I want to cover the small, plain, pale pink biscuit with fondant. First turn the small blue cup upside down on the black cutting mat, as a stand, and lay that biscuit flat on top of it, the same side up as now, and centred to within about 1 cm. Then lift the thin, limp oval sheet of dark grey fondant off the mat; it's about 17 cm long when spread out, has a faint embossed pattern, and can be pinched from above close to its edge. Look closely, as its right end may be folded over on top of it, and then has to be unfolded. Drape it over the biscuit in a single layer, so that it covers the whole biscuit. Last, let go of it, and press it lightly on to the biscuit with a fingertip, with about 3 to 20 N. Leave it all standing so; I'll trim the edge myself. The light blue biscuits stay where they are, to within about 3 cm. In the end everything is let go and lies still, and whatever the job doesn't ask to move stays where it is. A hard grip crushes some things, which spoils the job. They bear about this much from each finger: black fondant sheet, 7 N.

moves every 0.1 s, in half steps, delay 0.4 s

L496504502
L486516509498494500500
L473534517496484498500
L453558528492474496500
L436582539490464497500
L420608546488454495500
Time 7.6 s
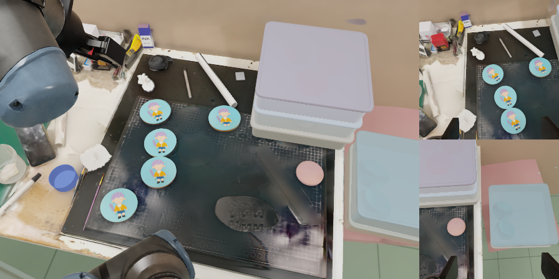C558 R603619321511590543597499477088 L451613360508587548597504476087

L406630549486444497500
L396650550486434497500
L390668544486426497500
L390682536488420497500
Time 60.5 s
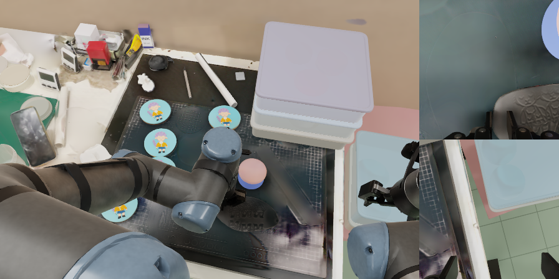C558 R600683315507598516591500459088 L508719332500600500599500488019

L500500498500500500495
L500500500500500500495
hold
hold
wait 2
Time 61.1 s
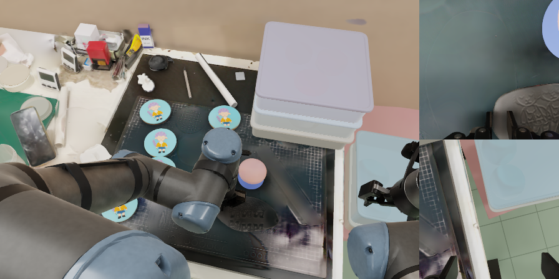C558 R600683315507598516591500459088 L508719331500600500599500488018

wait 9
L500500498500502500495
L500500498500502500495
L500500498500500500495
hold
hold
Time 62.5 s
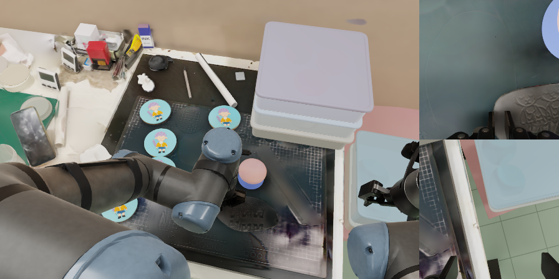C558 R600683315507598516591500459088 L508719331500600500599500488014

hold
hold
hold
hold
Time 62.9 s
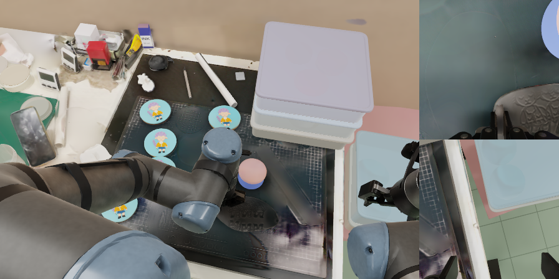C558 R600683315507598516591500459088 L508719331500600500599500488010

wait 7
L504488500
L510478499
L516468497
L520462497
L522458497
L522456497
L522458497
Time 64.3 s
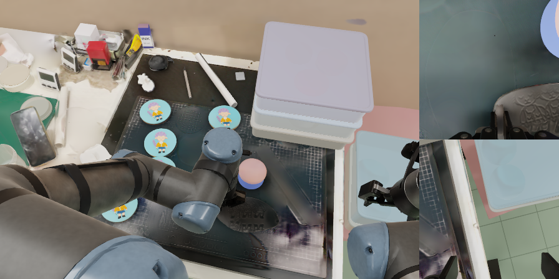C558 R600683315507598516591500459088 L509718331500600500599500488010

L522458497
L522458497
L522458497
L522456497
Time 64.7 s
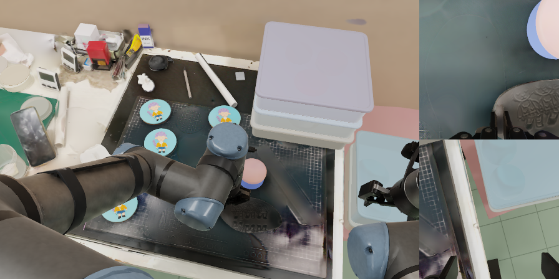C558 R600683315507598516591500459088 L512713331500600500599500488010

L522456495
L522454495
L520458495
L520458497
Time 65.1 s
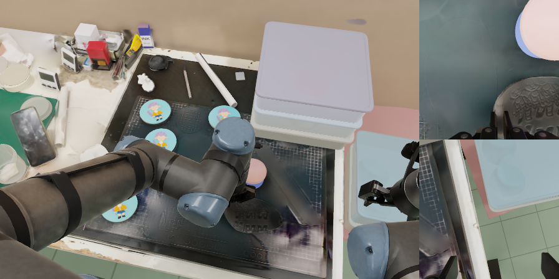C558 R600683315507598516591500459088 L514708330500600500599500488010

L518458497
L518456497
L518454497
L518454497
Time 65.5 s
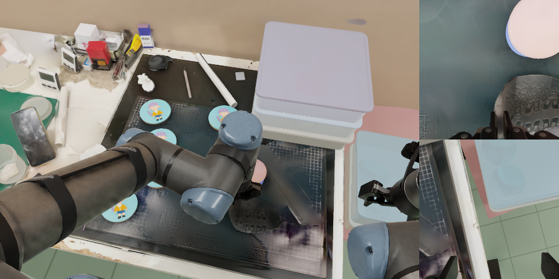C558 R600683315507598516591500459088 L517703330500600500599500488010

L520452497
L518456497
L516456497
L514456497
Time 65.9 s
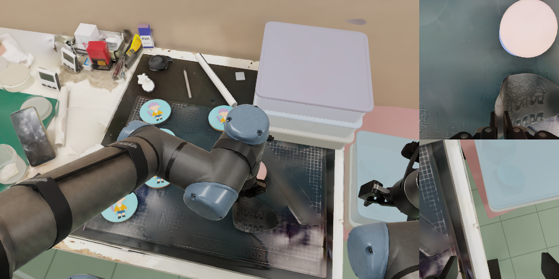C558 R600683315507598516591500459088 L519698329500600500599500488010

L514454497
L514452497
L514452497
L514450497
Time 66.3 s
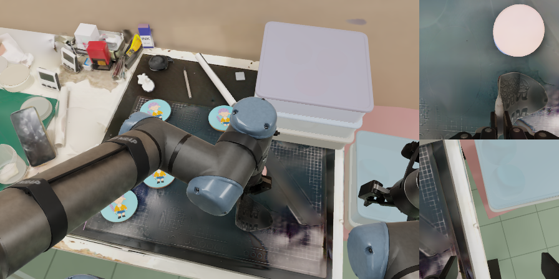C558 R600683315507598516591500459088 L521692329500600500599500488010

L512454497
L512454497
L512454497
L512454499
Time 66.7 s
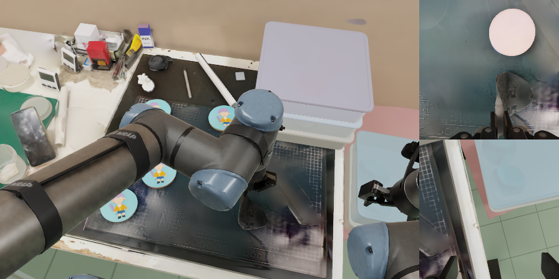C558 R600683315507598516591500459088 L522687328500600500599500488010

L512452499
L512452499
L512450497
L510454497
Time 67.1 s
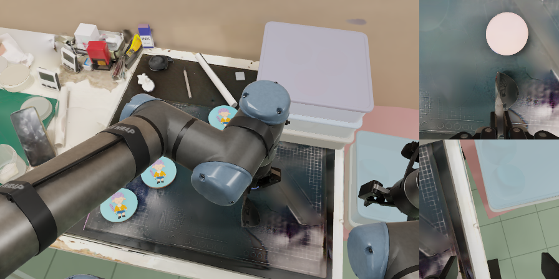C558 R600683315507598516591500459088 L524681328500600500599500488010

L512456501
L516456503
L518456507
L520456509
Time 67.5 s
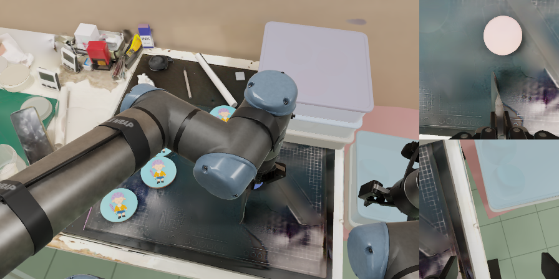C558 R600683315507598516591500459088 L525676328500600500599500488010

L521456511
L523458511
L519462509
L523472515
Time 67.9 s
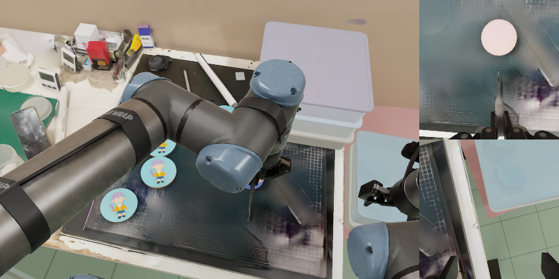C558 R600683315507598516591500459088 L527670328500600500599500488010

L525478521
L529484526
L534488530
L534490532
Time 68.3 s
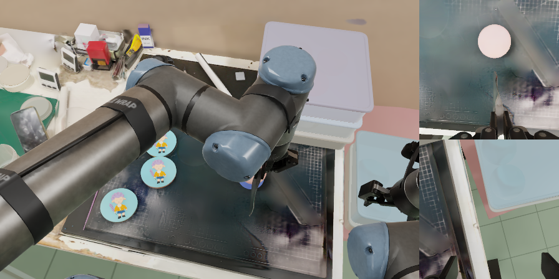C558 R600683315507598516591500459088 L529666330500600500599500488010

L536490534
L532492530
L532496530
L532498530
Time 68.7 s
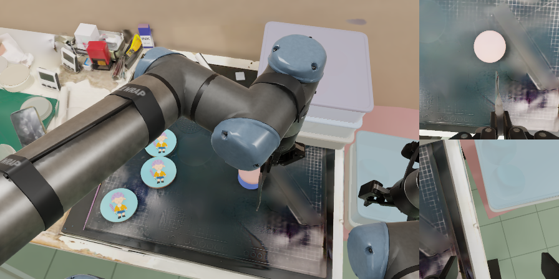C558 R600683315507598516591500459088 L533664333500600500599500488010

L532500532
L532502534
L532502536
L532502536
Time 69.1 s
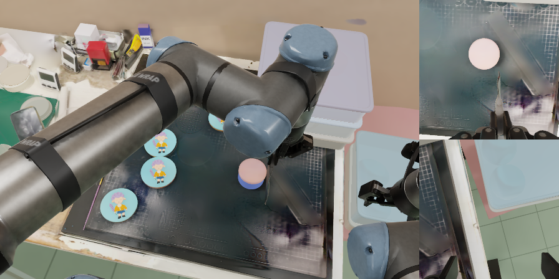C558 R600683315507598516591500459088 L537663337500600500599500488010

L532502534
L525502527
L523502523
L521502521
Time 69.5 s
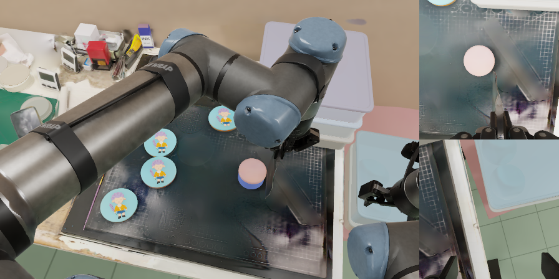C558 R600683315507598516591500459088 L541663341500600500599500488010

L519502521
L519502521
L517502519
L517500519
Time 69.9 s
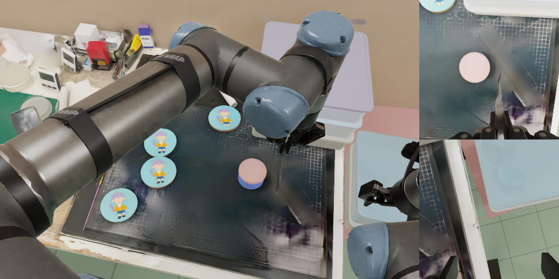C558 R600683315507598516591500459088 L543663343500600500599500488010

L515500517
L515500515
L513502513
L511502511
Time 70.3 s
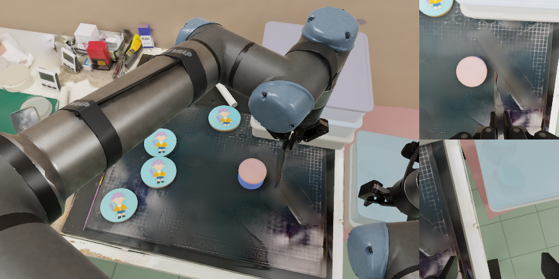C558 R600683315507598516591500459088 L546663346500600500599500488010

L511502509
L509502510
L509500510
L508500508
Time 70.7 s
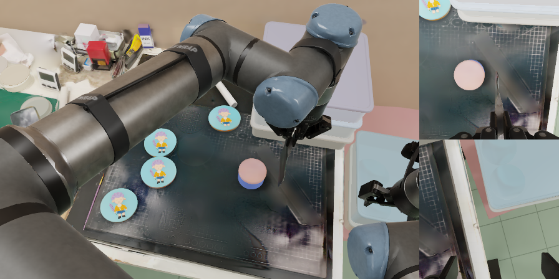C558 R600683315507598516591500459088 L547663348500600500599500488010

L508500508
L506502508
L506502508
L506502506
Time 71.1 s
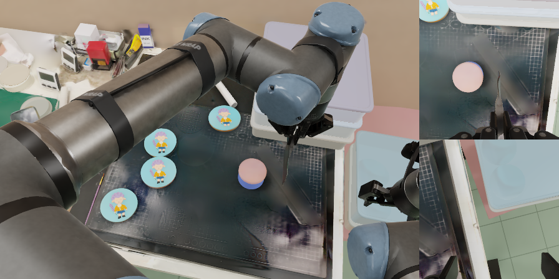C558 R600683315507598516591500459088 L548663349500600500599500488010

L506502506
L506500506
L506500506
L506500508
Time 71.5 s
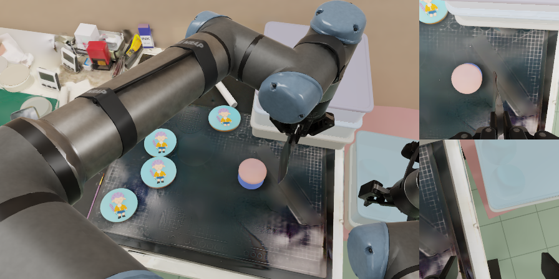C558 R600683315507598516591500459088 L549663350500600500599500488010

L506502508
L504502506
L504502504
hold
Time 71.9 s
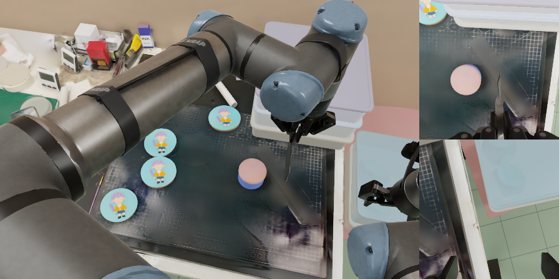C558 R600683315507598516591500459088 L550663350500600500599500488010

hold
hold
hold
hold
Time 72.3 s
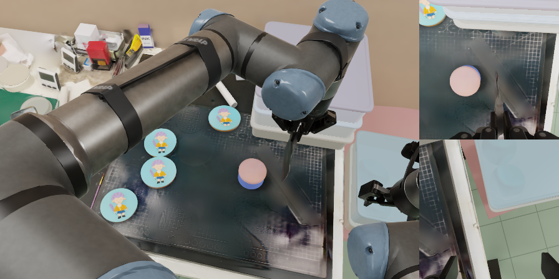C558 R600683315507598516591500459088 L550664351500600500599500488010

hold
hold
hold
hold
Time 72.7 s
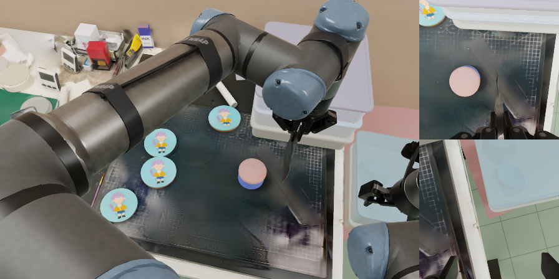C558 R600683315507598516591500459088 L551664351500600500599500488010

hold
hold
hold
hold
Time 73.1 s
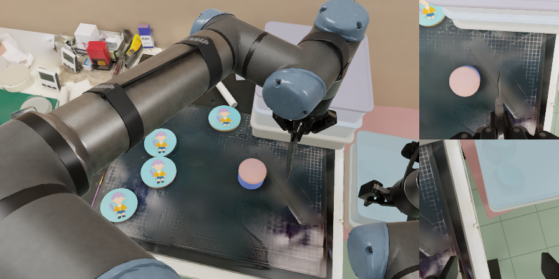C558 R600683315507598516591500459088 L551664351500600500599500488010

hold
hold
hold
hold
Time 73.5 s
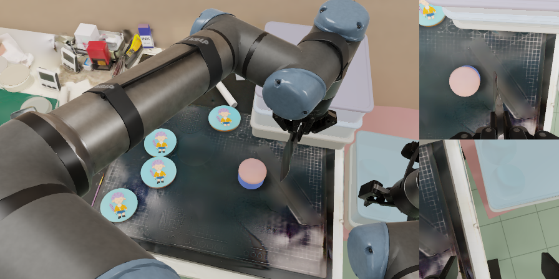C558 R600683315507598516591500459088 L551664351500600500599500488010

hold
hold
hold
hold
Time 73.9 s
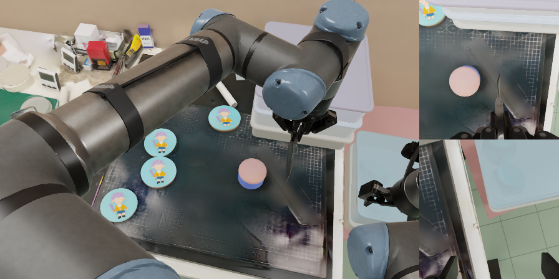C558 R600683315507598516591500459088 L551664351500600500599500488010

hold
hold
hold
hold
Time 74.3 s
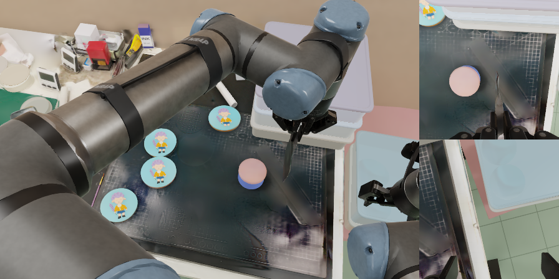C558 R600683315507598516591500459088 L551664351500600500599500488010

hold
hold
hold
hold
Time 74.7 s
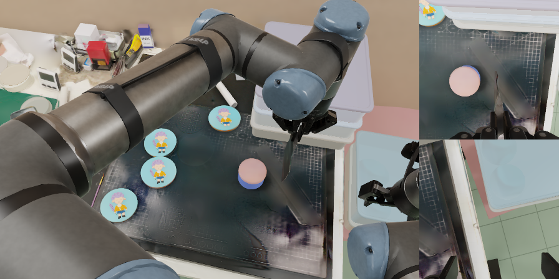C558 R600683315507598516591500459088 L551664351500600500599500488010

hold
hold
hold
hold
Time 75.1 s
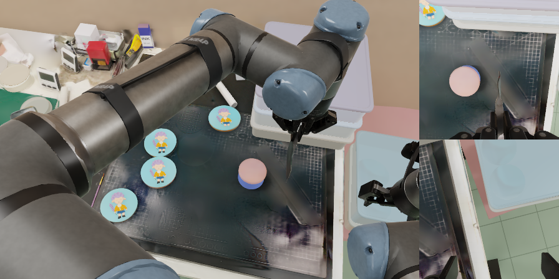C558 R600683315507598516591500459088 L551664351500600500599500488010

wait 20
L498512500
L498524500
L498536500
L496544500
L496538500
L492538500
L488538501
L484542503
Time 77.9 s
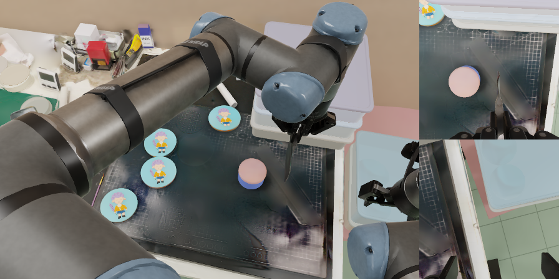C558 R600683315507598516591500459088 L550666351500600500599500488010

L480544503
L484536503
L478532503
L474530505
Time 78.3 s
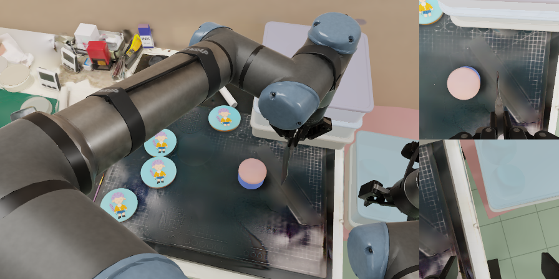C558 R600683315507598516591500459088 L549671351500600500599500488010

L468528506
L462528508
L470520506
L466516506
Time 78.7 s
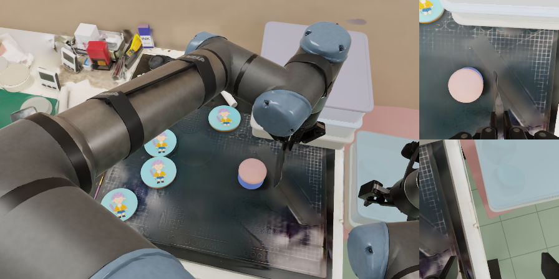C558 R600683315507598516591500459088 L547675352500600500599500488010

L464514506
L460512508
L456512508
L464508508
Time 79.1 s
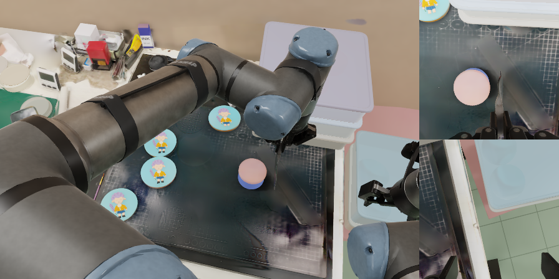C558 R600683315507598516591500459088 L543678352500600500599500488010

L462508508
L462508508
L458510508
L456510508
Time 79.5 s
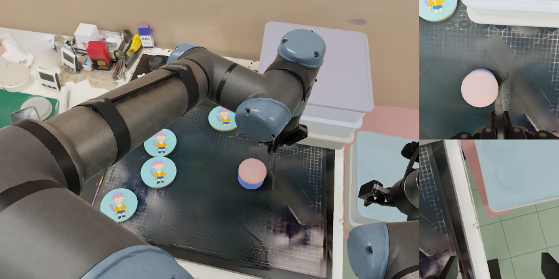C558 R600683315507598516591500459088 L539680353500600500599500488010

L464508506
L464510506
L464514506
L460518508
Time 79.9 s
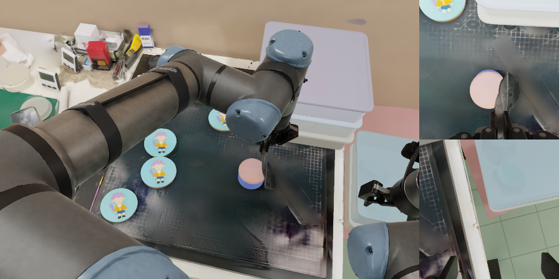C558 R600683315507598516591500459088 L534681354500600500599500488010

L458520508
L466516506
L468520506
L468522506
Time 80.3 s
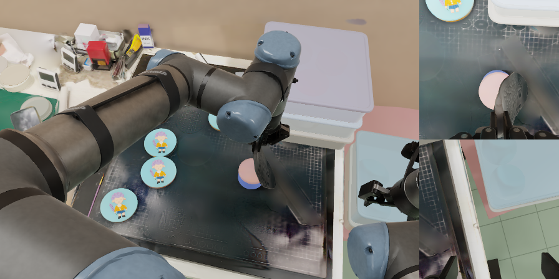C558 R600683315507598516591500459088 L530682355500600500599500488010

L466526506
L464530508
L472524505
L474526505
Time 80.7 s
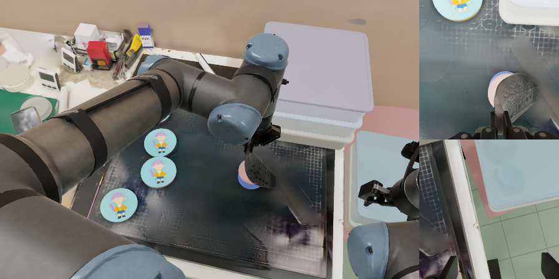C558 R600683315507598516591500459088 L525684356500600500599500488010

L474530505
L474534505
L472538505
L478532503
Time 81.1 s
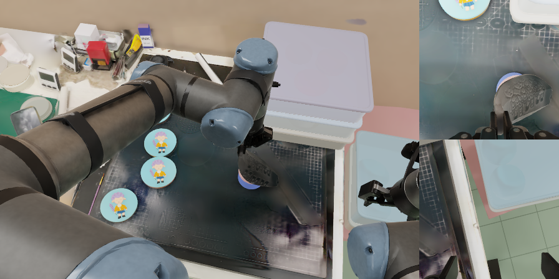C558 R600683315507598516591500459088 L522688357500600500599500488010

L480534503
L480536503
L480540503
L480542503
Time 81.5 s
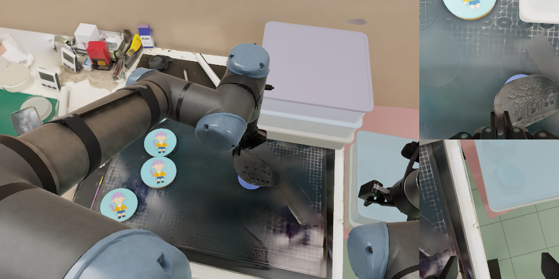C558 R600683315507598516591500459088 L519691357500600500599500488010

L484536503
L486536501
L490534501
L490534501
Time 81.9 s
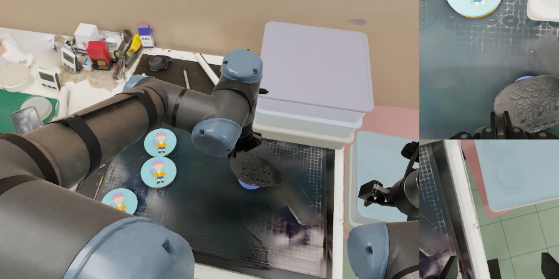C558 R600683315507598516591500459088 L516695358500600500599500488010

L492534500
L492532500
L492530500
L494526500
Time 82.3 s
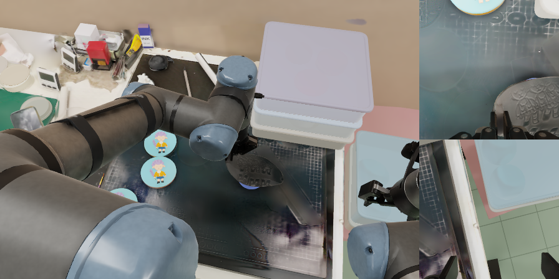C558 R600683315507598516591500459088 L515699358500600500599500488010

L494524500
L496522500
L496522500
L498520500
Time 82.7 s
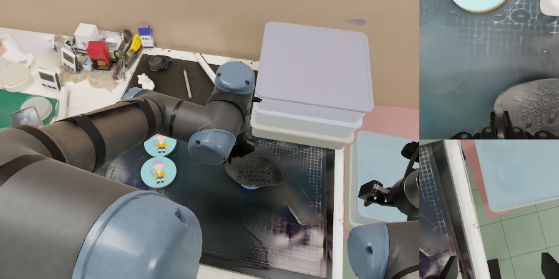C558 R600683315507598516591500459088 L514703358500600500599500488010

L498518500
L498516500
L498516500
L498514500
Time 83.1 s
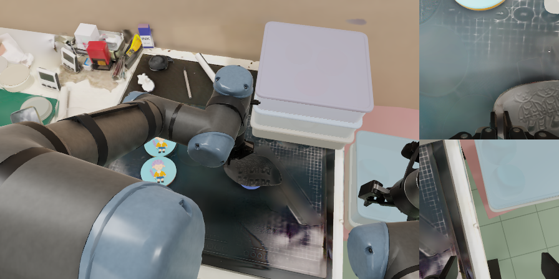C558 R600683315507598516591500459088 L514705358500600500599500488010

L498512500
L498512498
L498512498
L498510498
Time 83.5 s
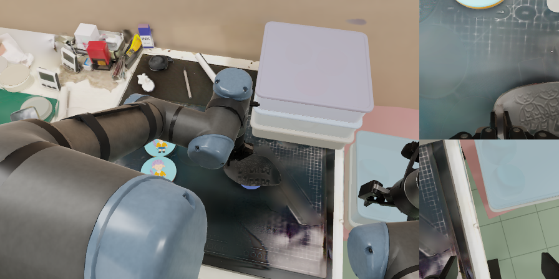C558 R600683315507598516591500459088 L514707358500600500599500488010

L498510500
L498510500
L498510500
L498510500
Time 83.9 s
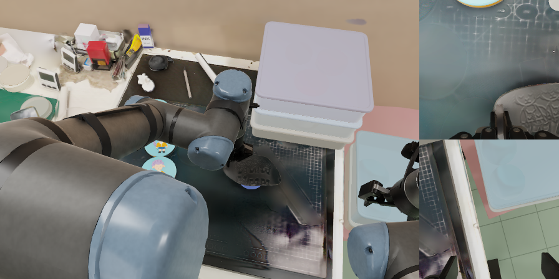C558 R600683315507598516591500459088 L514708358500600500599500488010

L498510500
L498512498
L498510498
L498508498
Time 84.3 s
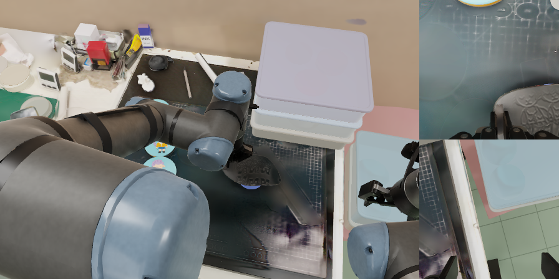C558 R600683315507598516591500459088 L514709358500600500599500488010

L498506500
L498504500
hold
hold
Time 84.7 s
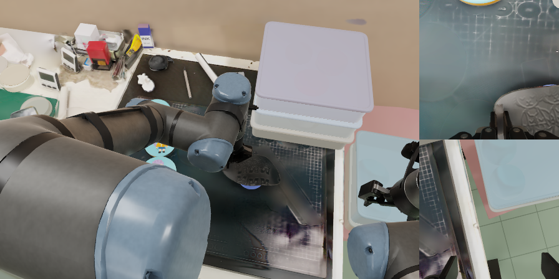C558 R600683315507598516591500459088 L513710358500600500599500488010

hold
hold
hold
L500500500500498500514
